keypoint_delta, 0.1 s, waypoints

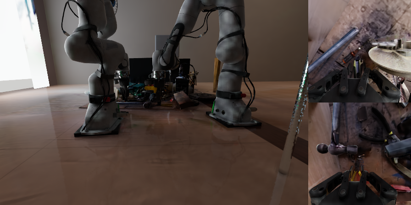R 37 225 928, 1 100 -1, 17 1 98, 34. L -233 223 1038, -1 100 0, -54 0 84, 47. Camera 245, 0 23 97, 100 0 0

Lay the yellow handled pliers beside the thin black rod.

R499504500496500500497500500 L499504506505501495499500502
